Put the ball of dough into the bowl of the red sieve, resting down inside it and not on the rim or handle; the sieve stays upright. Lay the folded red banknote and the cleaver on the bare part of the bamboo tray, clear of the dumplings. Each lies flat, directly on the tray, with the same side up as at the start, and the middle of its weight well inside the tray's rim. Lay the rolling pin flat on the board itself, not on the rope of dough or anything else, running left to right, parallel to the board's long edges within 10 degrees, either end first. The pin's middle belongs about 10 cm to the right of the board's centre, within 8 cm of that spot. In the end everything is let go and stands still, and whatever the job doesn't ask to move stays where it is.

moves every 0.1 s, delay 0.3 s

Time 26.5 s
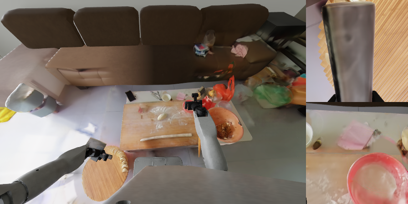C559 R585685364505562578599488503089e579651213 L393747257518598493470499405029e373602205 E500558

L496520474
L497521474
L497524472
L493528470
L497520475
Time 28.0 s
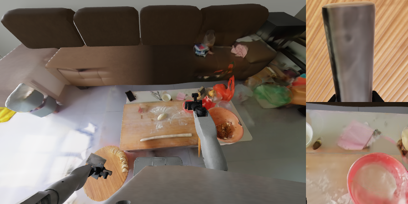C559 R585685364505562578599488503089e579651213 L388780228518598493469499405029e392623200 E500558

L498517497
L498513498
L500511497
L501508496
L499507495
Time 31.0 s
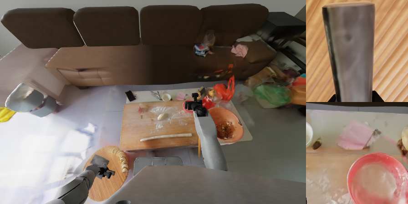C559 R584685361505562578599488504089e579652209 L389796224519598493469499405029e417643209 E500558

L500501500500500500526
L500501499500500500507
L502502500
L502502499
L501501499
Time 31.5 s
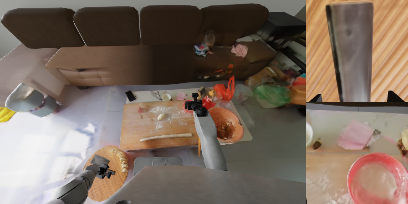C559 R584685361505562578599488504089e579652209 L389796224519598494469500405056e417642208 E500558

L502496500
L502493501
L493485497
L487476494
L491473496
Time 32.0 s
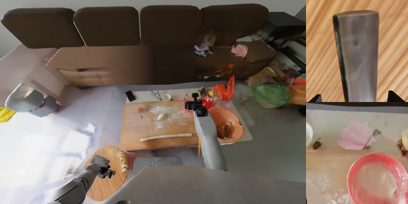C559 R584685361505562578599488504089e579652209 L392796225520598494469501405057e413641206 E500558

L491467496
L494473496
L498464507499496499500
L499454517498492498500
L505452537500488496500
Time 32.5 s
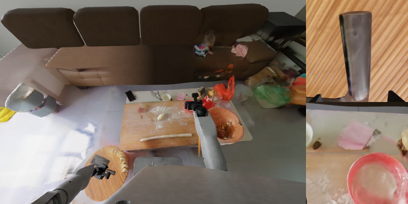C559 R584685361505562578599488504089e579652209 L391784224520598494469500405057e396628195 E500558

L499458544499486497500
L504463548499484496500
L510464547499484495500
L512465546499484495500
L511466545498484495500
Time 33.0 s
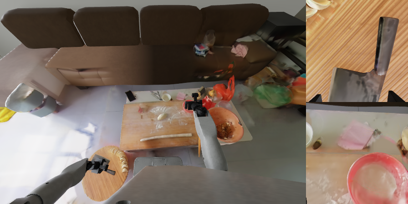C559 R584685361505562578599488504089e579652210 L392761242526596497492499400057e381613192 E500558

L512468546498483495500
L513469550499483496500
L515476542499486496500
L515482536499489496500
L514486532499489497500
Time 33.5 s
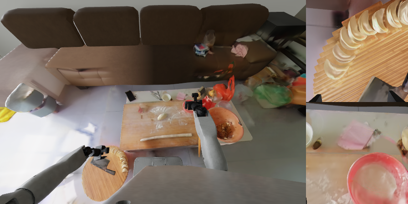C559 R584685361505562578599488504089e579652210 L398746263534594502519495402057e377609195 E500558

L512491522499492498500e506509501
L517492522499492496500e508512501
L519491526499490496500
L520490529499489496500
L516492524500493497500
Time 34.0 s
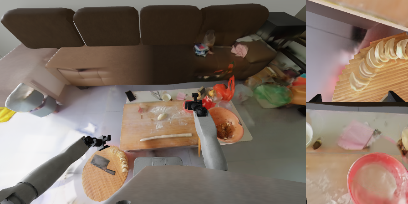C559 R584685361505562578599488504089e579652210 L403736282538592509539493408057e378611198 E500558

L516492526500492497496
L518493528499490496500
L523492532499489495500
L519494525500492496500
L518495525500492497500
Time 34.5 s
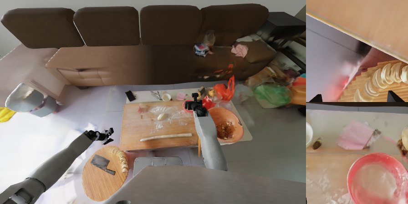C559 R584685361505562578599488504089e579652210 L409733292540591513552490415055e381615201 E500558

L519496527499490497500
L524495532499489496500
L520496527500492497500
L519496526500492497500
L519496528499489497500
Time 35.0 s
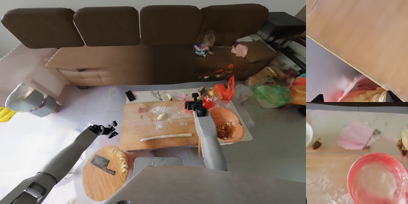C559 R584685361505562578599488504089e579652210 L419729307542589518566484426053e388622205 E500558

L521496531499488496500
L521497525500492496500
L521497524500492496494
L519497528499490497494
L521496532499489497500
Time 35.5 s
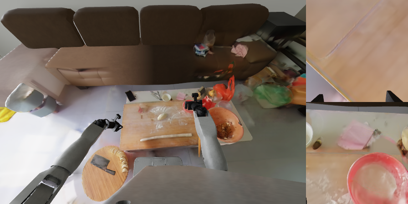C559 R584685361505562578599488504089e579652210 L428727320543587525575480437053e396629211 E500558

L521495525500492496500
L522495525500492496500
L521497527499490497500
L522497531499489496500
L523496525500492495500
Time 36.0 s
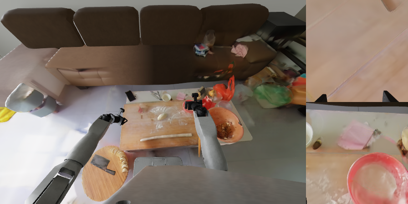C559 R584685361505562578599488504089e579652210 L435724333542585530583477450048e406636217 E500558

L523495524500492496495
L519496526499491497495
L518498525498491497500
L520496523499493496500
L516497515500495497500
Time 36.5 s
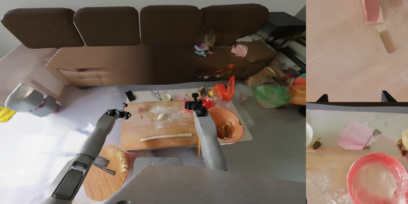C559 R584685361505562578599488504089e579652210 L442723345540584536590473465043e416641223 E500558

L510499511500496498500
L508500510499496498500e506501508
L507501509499496499500e504501508
L507498510
L506498508500498499500
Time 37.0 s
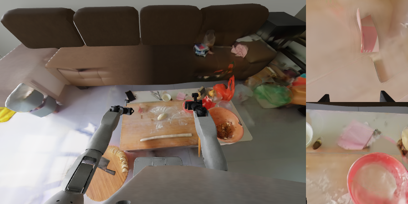C559 R584685361505562578599488504089e579652210 L448721353540583539591469473043e424643228 E500558

L507499508500497498500
L507501506499497498500
L507501505e502500506
L505500505e497499505
L502499504
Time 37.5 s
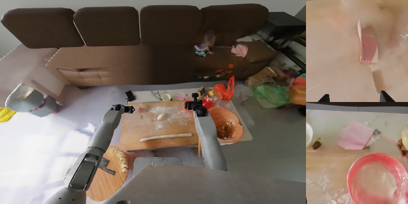C559 R584685361505562578599488504089e579652210 L450721357538583541592468478043e426644231 E500558

L496501502
L495501500
L497501500
L498501501
hold
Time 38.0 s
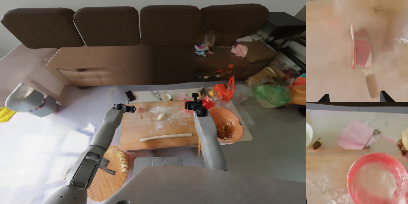C559 R584685361505562578599488504089e579652210 L453721358539583540592467478043e426643232 E500558

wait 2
L504511506499498500500
L509522512498497500500
L517529516498498500500
L525529518498499499500
L522527518498498500500
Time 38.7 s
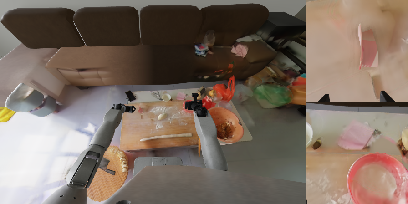C559 R584685361505562578599488504089e579652210 L450725360537584540593468482043e429643236 E500558

L519527518
L520528517
L515518511
L513511508
L512510507
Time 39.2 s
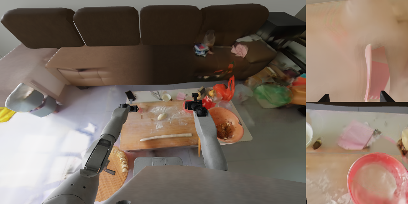C559 R584685361505562578599488504089e579652210 L457738367535585540594468486043e438642249 E500558

L506511502
L505504501
L507500501500501499460
L506500500500501499460
L506500500500501500472
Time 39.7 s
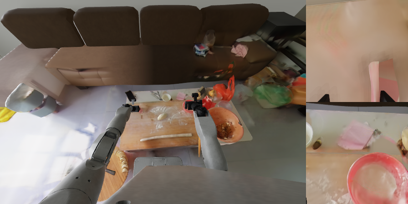C559 R584685361505562578599488504089e579652210 L459744370535585539594468486043e444639258 E500558

L504502499499501500492
L502502500
hold
hold
L500487499
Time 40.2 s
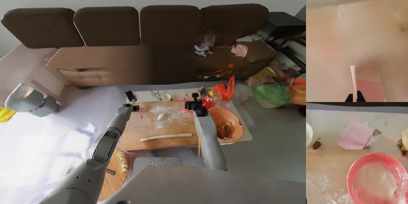C559 R584685361505562578599488504089e579652210 L461744371536585539593467485004e445639258 E500558

L500473499
L499466500
L492469498
L492484497
L495496498
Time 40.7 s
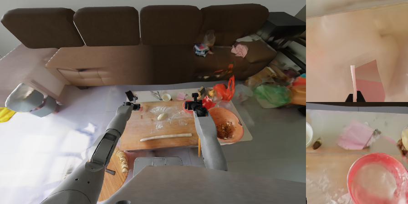C559 R584685361505562578599488504089e579652210 L464736372537584538593466484003e443640254 E500558

L497503498
L498502499
L499502499
L498502499
L499502500
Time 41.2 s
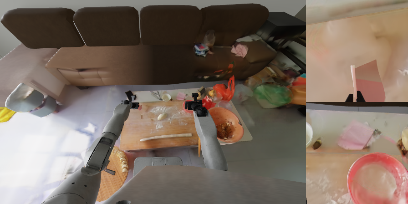C559 R584685361505562578599488504089e579652210 L462729371537585539593467484003e439642249 E500558

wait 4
L491501488
L483502475
L482505476
L477509473
L479504472
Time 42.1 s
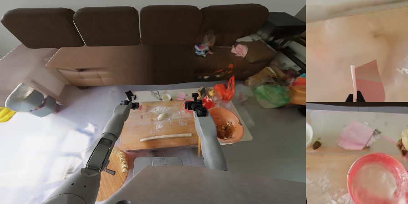C559 R584685361505562578599488504089e579652210 L461728368538584540593466483003e437642246 E500558

L479500471
L480503477
L480506474e478499477
L480503471e475498474
L475501469
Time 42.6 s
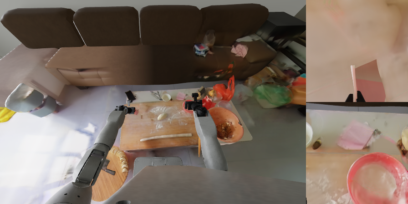C559 R584685361505562578599488504089e579652210 L452730356537584539593467484003e430644234 E500558

L477504477
L480505475
L481502473
L480500471
L480504475e478493480
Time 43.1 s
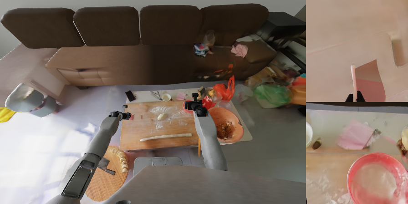C559 R584685361505562578599488504089e579652210 L442732342536585538593467485003e420643221 E500558

L479505475e477491481
L478501474
L475499472
L481504475
L483505474
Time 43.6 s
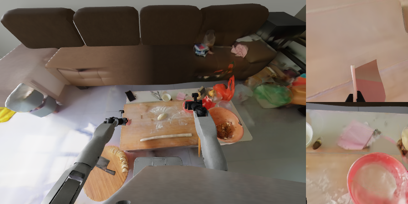C559 R584685361505562578599488504089e579652210 L436732331537585538593466485003e413640211 E500558

L481502473
L479500471
L480503475
L481504475e483488484
L483502474e482486482
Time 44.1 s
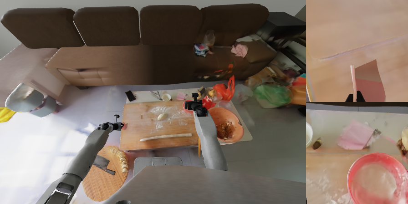C559 R584685361505562578599488504089e579652210 L427732317537584539593466485003e406636200 E500558

L478502469
L480504475
L483506474
L484504473
L481504469
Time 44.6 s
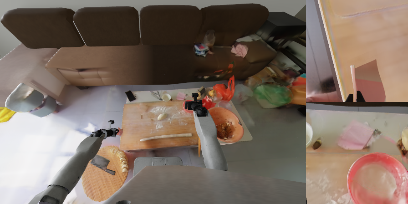C559 R584685361505562578599488504089e579652210 L417734303536585538593467485003e399630191 E500558

L483506474
L484507475
L484506474
L480507468
L484508473
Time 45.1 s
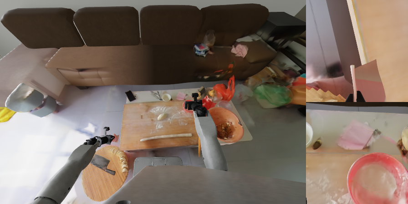C559 R584685361505562578599488504089e579652210 L411736291537585538593467485003e395625183 E500558

L485509474
L485508474
L482509469
L485509474e500496487
L487511473e502498488
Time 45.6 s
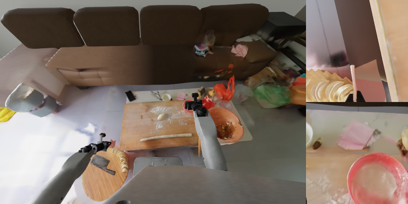C559 R584685361505562578599488504089e579652210 L405739279537584539593466484003e393621177 E500558

L487512473
L487514467
L489512472
L490513473
L489513473
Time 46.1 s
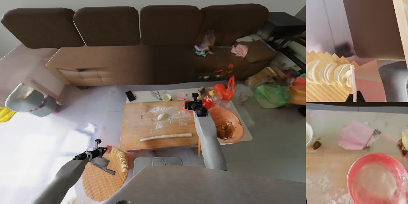C559 R584685361505562578599488504089e579652210 L398743267537584539593466485003e392618172 E500558

L487515469
L490513474
L492514474
L492516472
L490518468
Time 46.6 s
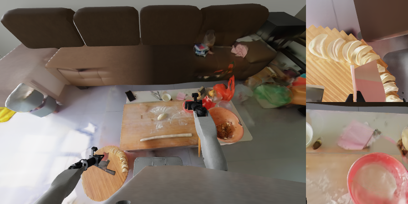C559 R584685361505562578599488504089e579652209 L391749252536585538593467486003e393617169 E500558

L493515476
L494514476
L493516474
L489520468
L494515477
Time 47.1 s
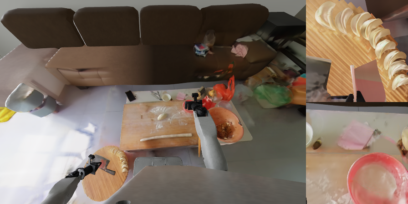C559 R584685361505562578599488504089e579652209 L387755240537585539593466485003e395618167 E500558

L495514479
L493515477
L489519471
L494515478
L496515478
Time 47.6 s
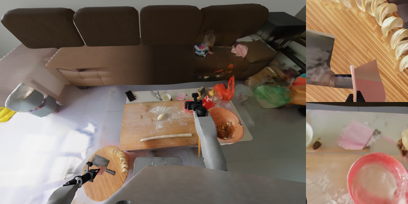C559 R584685360505562578599488504089e579652209 L383762228537585539593466485003e398621167 E500558

L494516477
L490520472
L495515479
L498517490500500501497
L501516497
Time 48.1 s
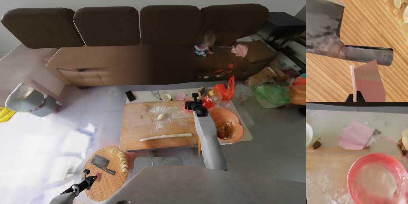C559 R584685360505562578599488504089e579652209 L378769214537585538593467485003e403627171 E500558

L498517501
L501514502
L502514501
L503519499
L503521499
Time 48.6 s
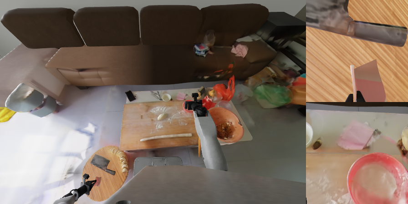C559 R584685360505562578599488504089e579653209 L376776208536585538593468485003e409635182 E500558

R500503501 L503524500
R501505500 L502524498
R501502500 L502521498
R501497501 L501518498
R501496501 L502515500
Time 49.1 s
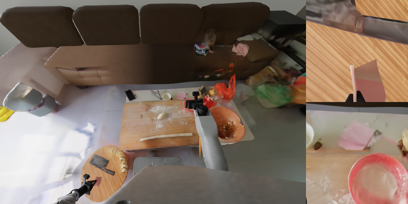C559 R585681360506563578599488502089e578652209 L374778210536585538593468483003e413640197 E500558

R501496501 L501511500
R500497500 L501510500
R499497499 L501509500
R499498500 L501510499
L500510500
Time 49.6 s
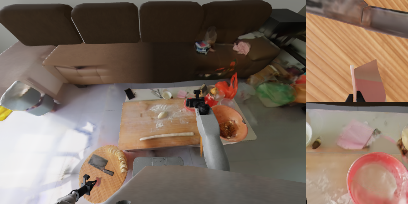C559 R585672364506562578599488503089e579650213 L376776211536585538593468484003e414637198 E500558

L500507500
L500504500
L501502499
hold
Le501502505
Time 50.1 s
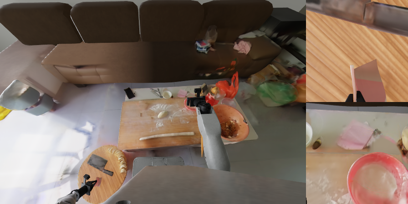C559 R587672362505562578599488503089e582652212 L379778209537585539593467484003e416640195 E500558

L497500499e502503507
L501502499e502503507
L507504498e503503505
L510504497
L504502501
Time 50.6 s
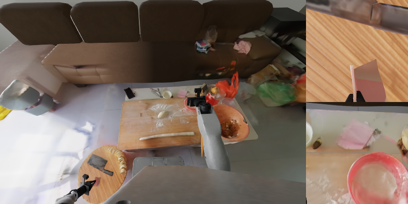C559 R587671362505562578599488503089e582652212 L376777209535585539594469484003e416639195 E500558

Le499501504
L498501498
L498500501
hold
hold
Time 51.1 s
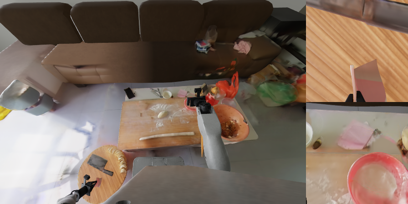C559 R587671362505562578599488503089e582652212 L379778208536585538593468485003e417640195 E500558

L500501498
hold
L501501499
L500501499
L500501499e500502507
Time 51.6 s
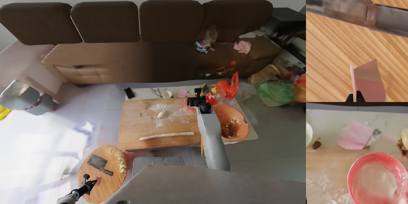C559 R587671362505562578599488503089e582652212 L378778209536585539593468484003e417640195 E500558

Le500502508
L503502503e500502506
L506503502
L504502499e498500503
L498501500e496499504
